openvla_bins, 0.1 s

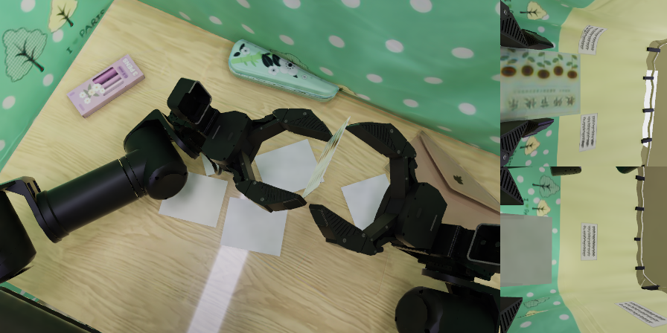R 88 -9 493, -80 -50 -33, 44 -87 23, 106. L 89 3 535, 78 26 -57, -45 87 -22, 88. Camera 765, 0 -25 -97

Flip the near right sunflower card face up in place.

134 130 127 124 136 130 255 129 133 135 132 119 130 183
